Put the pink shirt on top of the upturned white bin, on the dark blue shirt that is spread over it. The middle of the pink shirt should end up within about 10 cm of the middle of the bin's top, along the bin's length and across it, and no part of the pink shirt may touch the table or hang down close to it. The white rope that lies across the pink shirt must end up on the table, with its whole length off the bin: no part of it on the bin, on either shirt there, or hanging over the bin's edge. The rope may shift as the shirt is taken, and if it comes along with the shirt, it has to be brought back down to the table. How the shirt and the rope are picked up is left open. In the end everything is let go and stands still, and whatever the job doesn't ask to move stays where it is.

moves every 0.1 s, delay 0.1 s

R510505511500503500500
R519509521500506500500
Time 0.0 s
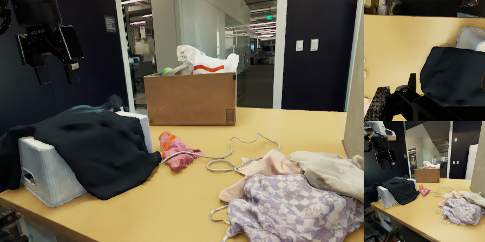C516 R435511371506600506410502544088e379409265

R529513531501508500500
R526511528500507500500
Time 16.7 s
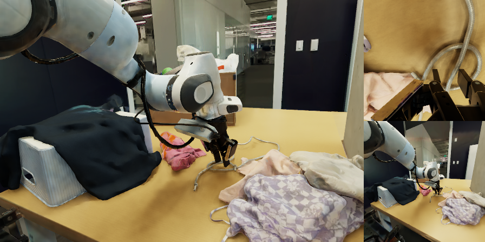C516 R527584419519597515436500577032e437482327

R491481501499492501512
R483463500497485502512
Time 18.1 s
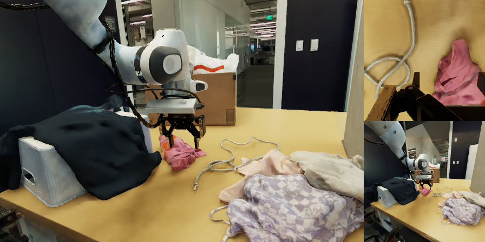C516 R496571420504600508404502529079e431457325

R490530497497485501500
R498527499498489500500
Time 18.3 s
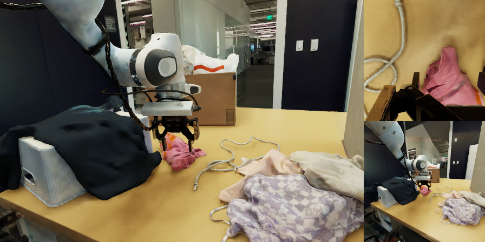C516 R490574419502600505402501519080e430457325

R504526502500492500500
R507524506501495499500
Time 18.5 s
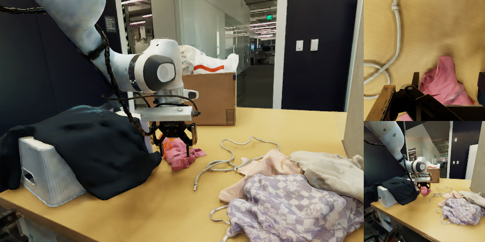C516 R489577418501600503401501516080e430458325

R509522508502496499500
R510520509502497498500
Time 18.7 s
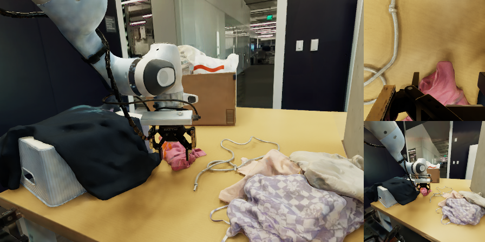C516 R489580417501600503401500515080e431459326

R511518510503497498500
R512517511503498498500
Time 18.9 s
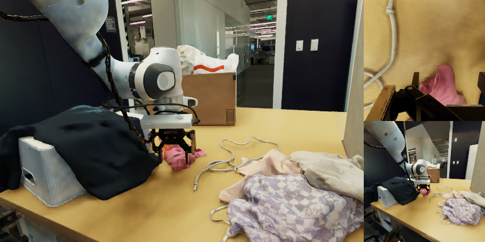C516 R488582416500600502401500514080e431460326

R512516512503498498500
R513516512503498498500
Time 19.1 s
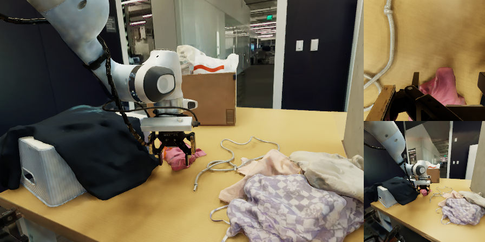C516 R488584416500600502401500514080e431461326

R513515512503498498500
R514512512503498498500
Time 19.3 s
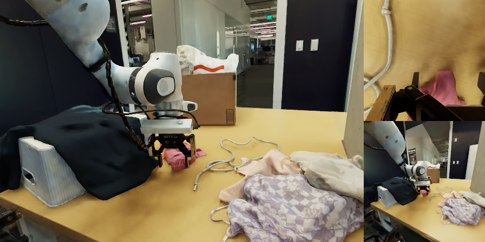C516 R488586416500600503401500514080e431462327

R514509512502498498500
R515507512502498498500
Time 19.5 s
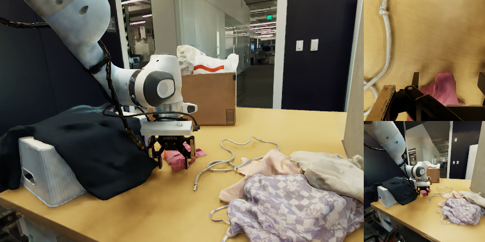C516 R488586416500600503401500514080e431462327

R515506513502498498500
R514506512502498498500
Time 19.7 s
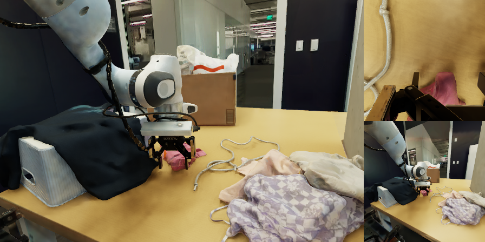C516 R488586416500600503401500514080e432463327

R514506511502498498500
R513505511502498498500
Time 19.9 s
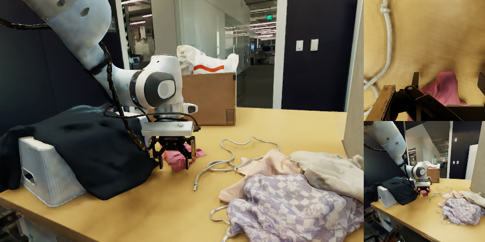C516 R488587417500600503401500514080e432464327

R512501510502499498500
R511496509502500498500
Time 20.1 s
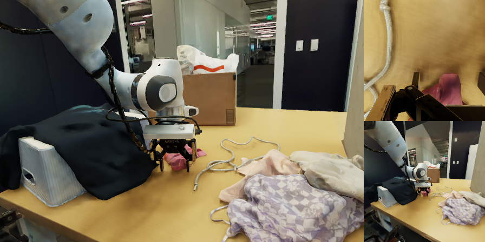C516 R489589417500600503401500513080e432466328

R508494507
R505494504
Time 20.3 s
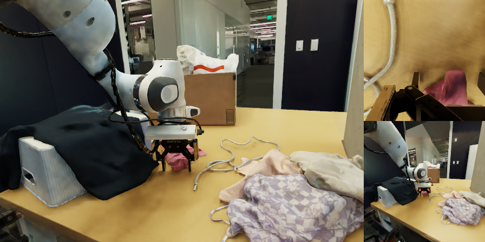C516 R491589419501600504401501513080e432467328

R501496501
R499498499
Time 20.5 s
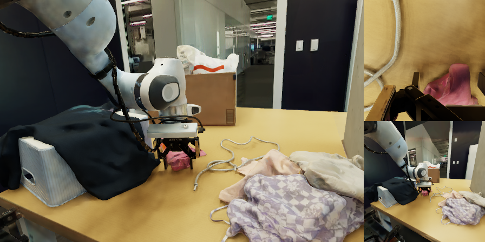C516 R492588420502600505401501513080e433467328

R498500498
R498500497
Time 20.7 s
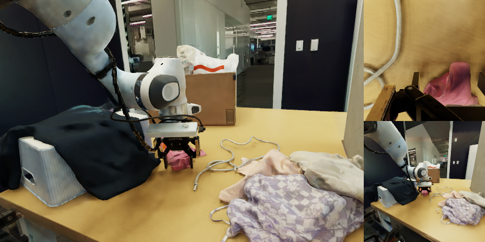C516 R492588420502600505401502513080e432467328

R498500497
R498500497
R498500498
R498500498
R498500498
R498500498
R498500498
R498499498
R499499499
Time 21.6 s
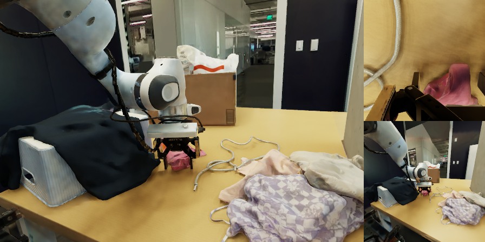C516 R492588419502600504401501513080e432467328

R499498499
R499498499
R499498499
R499498499500500500460
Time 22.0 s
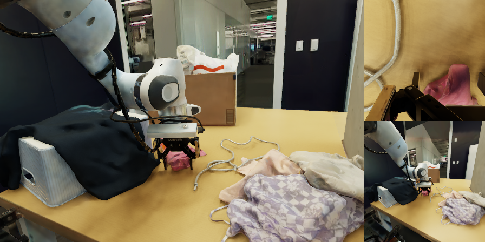C516 R492588419502600504401501513080e432467328

R499498499500500500460
R499498500500500500460
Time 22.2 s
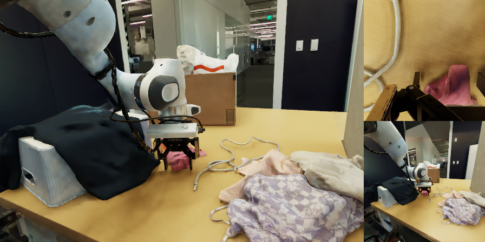C516 R491588419502600504401501513073e432467328

R500498500500500500460
R500499500500500500460
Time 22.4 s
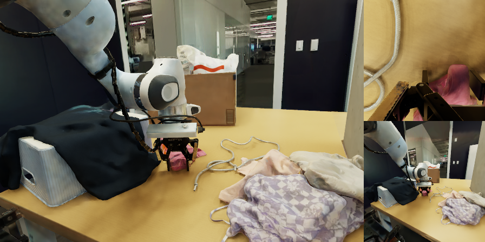C516 R491588419502600504401501512054e432467328

R500500499500500500460
R500501499500500500460
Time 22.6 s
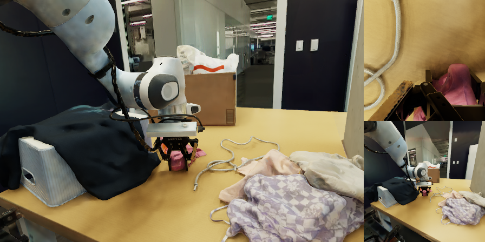C516 R491588419502600504401502512050e432467328

R500500500500500500460
hold
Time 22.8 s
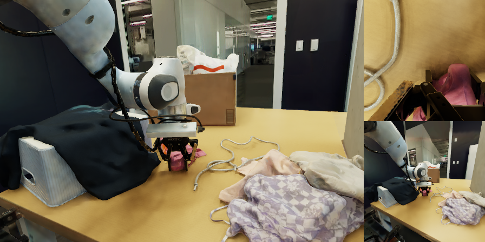C516 R491588419502600504401501512050e432467328

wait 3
R500478500501501500490
R500456500501502500490
R500437500501503500490
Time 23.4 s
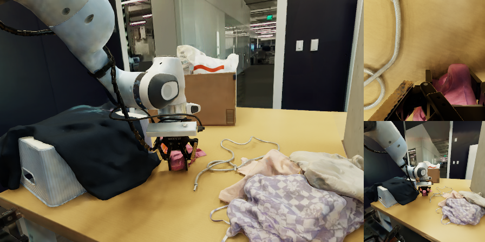C516 R492586419502600505401502513050e432465328

R498425498500504501490
R495422496500504502490
